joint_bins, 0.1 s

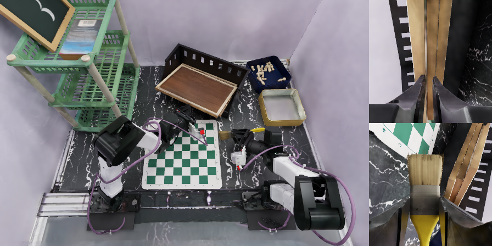R joints 0 63 11 10 -52 -112, 259 -191 74, 46 79 -41, 38 24 89, 37. L joints -42 112 42 56 1 87, 388 3 101, 72 -66 -22, -20 10 -97, 10. Camera -183 15 948, 50 1 -86, -1 -100 -2

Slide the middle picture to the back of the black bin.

128 128 128 128 128 128 0 128 135 136 126 128 128 28
